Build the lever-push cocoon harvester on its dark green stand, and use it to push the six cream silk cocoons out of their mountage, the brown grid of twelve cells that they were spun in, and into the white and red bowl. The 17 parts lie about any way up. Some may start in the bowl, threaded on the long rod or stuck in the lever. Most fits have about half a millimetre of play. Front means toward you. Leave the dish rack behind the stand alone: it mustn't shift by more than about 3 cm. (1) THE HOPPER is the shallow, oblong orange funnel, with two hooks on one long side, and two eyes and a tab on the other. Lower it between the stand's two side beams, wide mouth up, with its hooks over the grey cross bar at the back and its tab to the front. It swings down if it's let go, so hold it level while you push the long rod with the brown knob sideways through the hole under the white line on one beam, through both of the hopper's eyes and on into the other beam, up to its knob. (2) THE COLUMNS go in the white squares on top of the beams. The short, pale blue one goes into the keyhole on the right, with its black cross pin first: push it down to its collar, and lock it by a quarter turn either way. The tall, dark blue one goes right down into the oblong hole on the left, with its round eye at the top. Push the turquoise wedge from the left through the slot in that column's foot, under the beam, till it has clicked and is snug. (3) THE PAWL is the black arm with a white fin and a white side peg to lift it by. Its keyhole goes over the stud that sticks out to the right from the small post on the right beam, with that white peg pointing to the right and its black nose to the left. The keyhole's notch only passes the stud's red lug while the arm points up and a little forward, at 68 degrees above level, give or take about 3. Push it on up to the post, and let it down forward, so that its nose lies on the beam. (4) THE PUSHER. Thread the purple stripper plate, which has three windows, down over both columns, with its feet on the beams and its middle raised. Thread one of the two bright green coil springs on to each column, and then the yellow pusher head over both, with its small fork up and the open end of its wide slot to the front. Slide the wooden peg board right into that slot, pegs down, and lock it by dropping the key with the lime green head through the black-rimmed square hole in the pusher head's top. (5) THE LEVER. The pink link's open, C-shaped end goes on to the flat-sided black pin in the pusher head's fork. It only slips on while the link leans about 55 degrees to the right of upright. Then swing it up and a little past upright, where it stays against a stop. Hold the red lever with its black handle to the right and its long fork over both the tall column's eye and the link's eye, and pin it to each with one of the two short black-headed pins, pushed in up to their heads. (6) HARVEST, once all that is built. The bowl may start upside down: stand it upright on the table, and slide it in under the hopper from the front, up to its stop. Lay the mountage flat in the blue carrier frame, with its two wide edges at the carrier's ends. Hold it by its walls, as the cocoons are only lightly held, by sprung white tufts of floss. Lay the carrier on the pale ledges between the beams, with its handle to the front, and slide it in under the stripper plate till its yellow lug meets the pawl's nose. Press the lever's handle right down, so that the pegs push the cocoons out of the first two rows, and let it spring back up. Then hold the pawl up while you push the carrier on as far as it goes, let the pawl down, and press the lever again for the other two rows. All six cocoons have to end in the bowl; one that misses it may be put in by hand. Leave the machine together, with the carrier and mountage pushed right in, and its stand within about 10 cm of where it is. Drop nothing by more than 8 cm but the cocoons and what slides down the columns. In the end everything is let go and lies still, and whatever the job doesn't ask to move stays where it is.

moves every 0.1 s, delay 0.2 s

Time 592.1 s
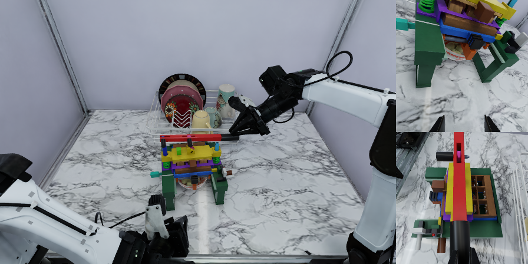C539 R527610375422562490485497599010 L489643323529539587590459488040

R501477495497500495500
R500476495497500495500
R500480490497500495500
R500482486498500494500
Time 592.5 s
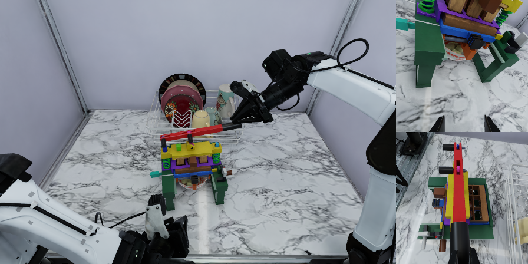C539 R527599375422562491485496599010 L489643323529539587590459488040

R500490486498500495500
R500496490498500495500
R501502495498501496500
R501501497499501497500
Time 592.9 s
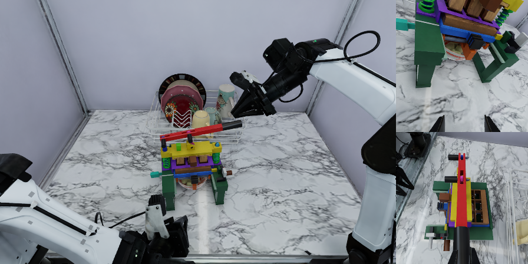C539 R526593373423563490484496599010 L489643323529539587590459488040

hold
hold
hold
hold
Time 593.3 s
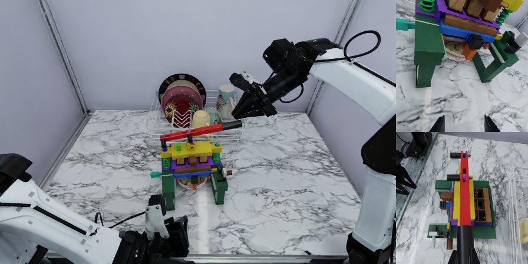C539 R527594372424564489484498599010 L489643323529539587590459488040

hold
hold
hold
hold
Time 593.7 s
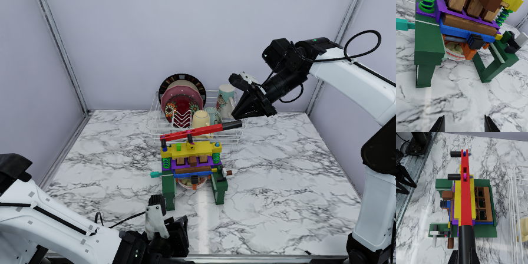C539 R527594371425565490485498599010 L489643323529539587590459488040

R502493487503499497540
R503487474506498493540
R504485472507498493531
R509481463511497492506
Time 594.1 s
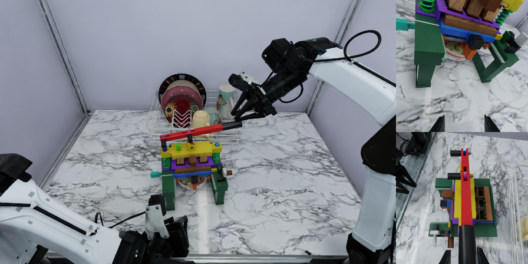C539 R526594370427568489484498599049 L489643323529539587590459488040

R515481460513498491500
R517487459513498489500
R519503458513498487500
R521517461514499485500
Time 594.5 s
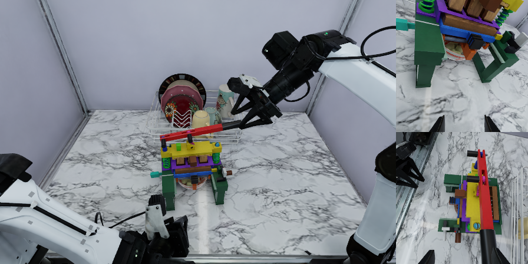C539 R527589360432573493480490597054 L489643323529539587590459488040

R519523472512500486500
R516526482515500488500
R513530491517500490500
R512537492517500490500
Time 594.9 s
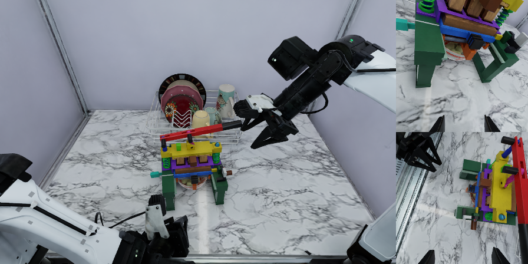C539 R532592345443582498473483595054 L489643323529539587590459488040

R509539495518500492500
R506538500519500494500
R505540503519501494500
R503541506519501495500
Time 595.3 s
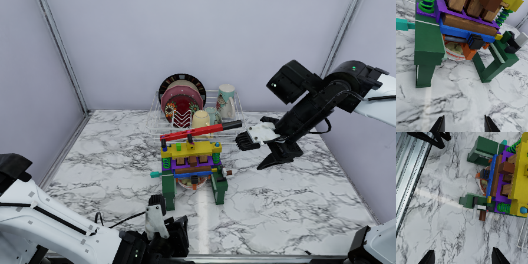C539 R536604339453588506467476591054 L489643323529539587590459488040

R501542508519501496500
R500542509519501497500
R499540510520501498500
R497536511519501499500
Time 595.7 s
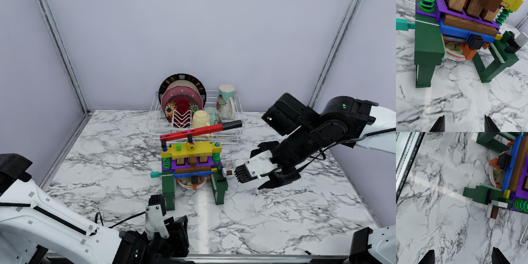C539 R539619336461591516461468587054 L489643323529539587590459488040

R496531512518502501500
R496524513516502502500
R495518512515502503500
R495513511514502503500
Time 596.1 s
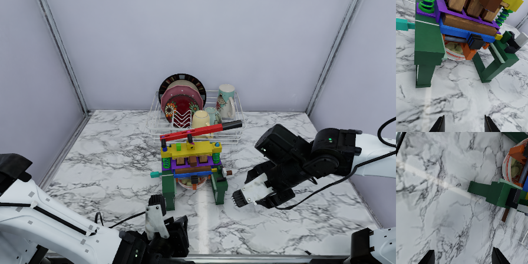C539 R540633335466590526457460581054 L489643323529539587590459488040

R495510510512502503500
R497509509511502503500
R498508508509502502500
R499508507508502502500
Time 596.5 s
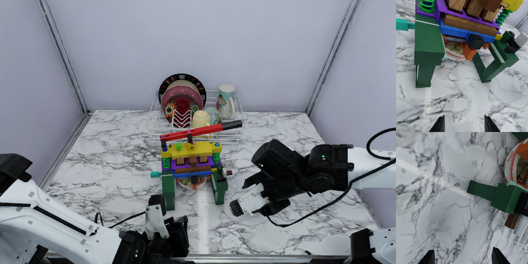C539 R539638336466588534456453577054 L489643323529539587590459488040

R499508506508502502500
R500509506508502501500
R501508506507502501500
R501505506505502501500
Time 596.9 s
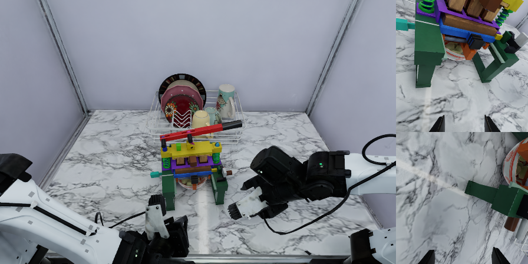C539 R538641336466586538456449574054 L489643323529539587590459488040

R501503507504502502500
R501503506504502501500
R502503505503502501500
R503504505503502500500
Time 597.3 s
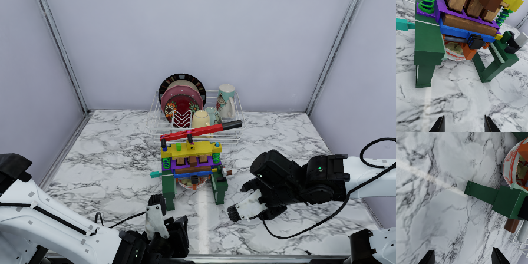C539 R538641336466585540456447573054 L489643323529539587590459488040

R503503504
R501501503
R500499502
hold
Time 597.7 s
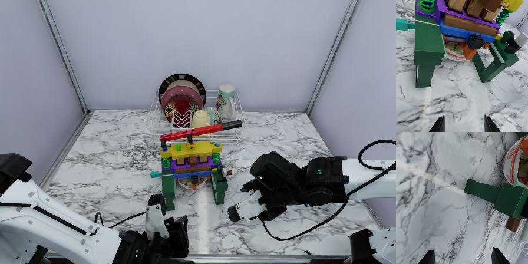C539 R538643337466584542457446572054 L489643323529539587590459488040

hold
hold
hold
R501489508498496497500 L502496501497501501500
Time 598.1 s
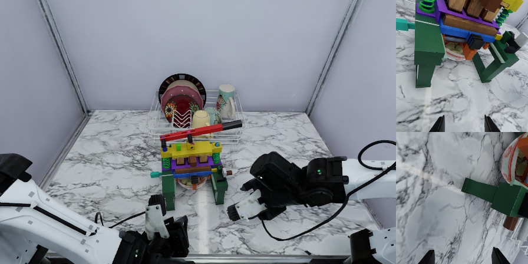C539 R538642338466583544458445572054 L489643323529539587590459488040

R501477516497492493500 L505492503494502501500
R500477515497491493500 L505493502494502501500
R497474515497488492500 L506492500492503501500
R500482507495486490500 L506493497491505501500
R501483506494485488500 L506493496490505501500
R501486505495488491500 L504495497492505501500
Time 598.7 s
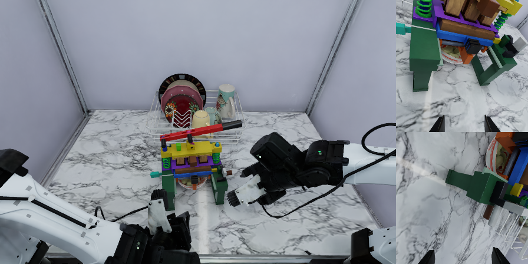C539 R538635344468584543453446570054 L491641324529541587591459489040

R502489502495489492500 L504496496492504501500
R502492499494490492500 L503498495492504501500
R501491501494491493500 L504497496492504501500
R500490502495492495500 L503496496493504500500
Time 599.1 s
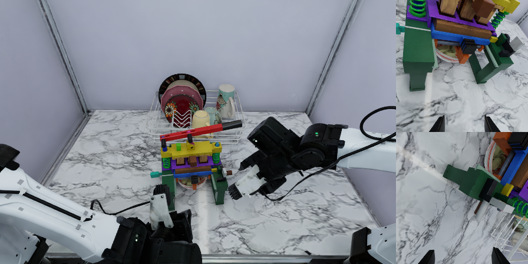C539 R538630347471587539444451567054 L492639325530545584591459489040

R501492501495492495500 L503496496493504500500
R501492501495492495500 L503496495494504500500
R500492501495492496500 L504496496494504500500
R500492501496493496500 L504496496494503499500
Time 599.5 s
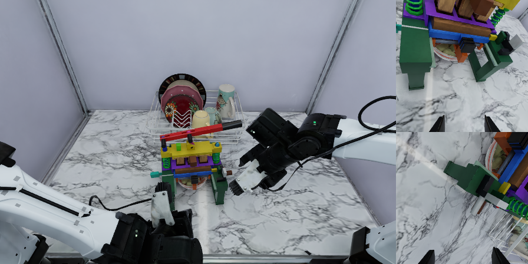C539 R538627349473589536438456565054 L493639325531548582591460489040

R500495499496494497500 L503497496494503499500
R500497498496495498500 L502497496495503499500
R499498497496496498500 L502497495495503499500
R499498497496497499500 L502497496496502499500
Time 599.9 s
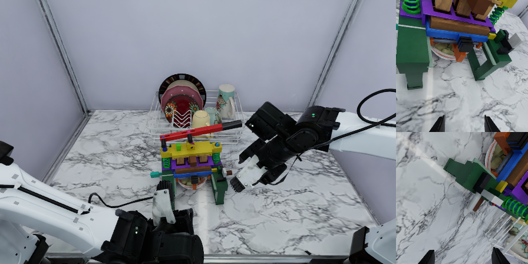C539 R538625350474590535435457563054 L493638325531550581591460489040

R498498498496497499500 L502498496496502499500
R498498498497497500500 L502498496496502498500
R499498498497498500500 L501499497497501499500
R500499498
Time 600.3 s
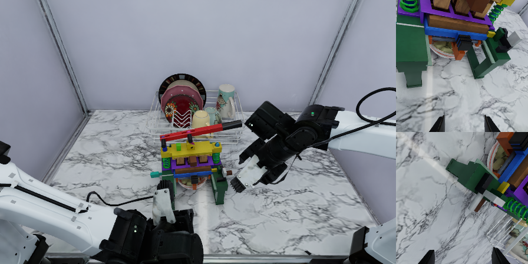C539 R538625350475591533434459563054 L494638324533552579591459489040

hold
hold
hold
hold
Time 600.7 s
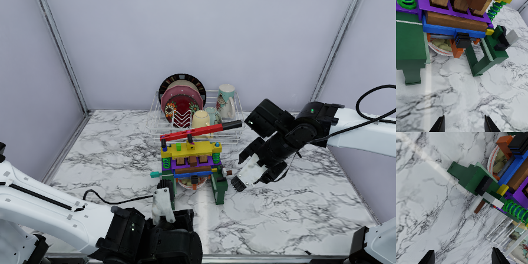C539 R538625349474592530433460563054 L494637323534553578591459489040

hold
hold
hold
hold
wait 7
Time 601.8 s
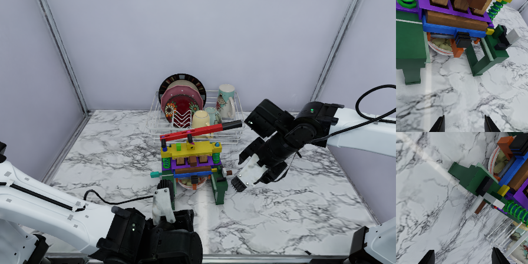C539 R538625349474592530433461563054 L494638323534553578591459489040

done
